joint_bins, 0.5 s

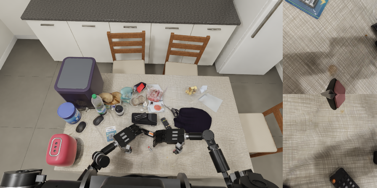R joints 119 -67 -117 -74 -82 -72 111, 303 -241 66, -78 49 -39, 61 43 -66, 113, tips -36 85 166, 54 205 223, 49 232 198, 59 249 164. L joints 82 91 121 80 129 23 51, 326 70 47, -33 -80 -50, -86 3 52, 115, tips -32 -93 163, 49 -213 208, 51 -237 180, 46 -258 151. Camera 79 -17 1371, 47 1 -88, 3 -100 0

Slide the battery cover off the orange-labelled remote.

128 128 128 128 128 128 128 245 128 128 128 128 128 128 128 128 128 128 128 128 127 125 128 128 124 126 128 239 128 128 128 128 128 128 128 128 128 128 128 128
